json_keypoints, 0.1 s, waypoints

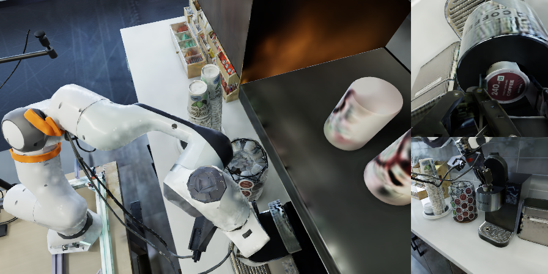R 582 -289 315, 34 -21 -92, 50 86 -1, 47. Camera 420 -375 1054, 14 50 -86, 96 -28 -1
{"arm": {"points": [540.8, -263.3, 425.2, 565.2, -317.4, 315.7, 598.8, -259.6, 315.0]}}

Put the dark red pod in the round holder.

{"arm": {"points": [544.8, -263.6, 418.1, 582.6, -300.1, 309.3, 595.6, -276.8, 309.3]}}
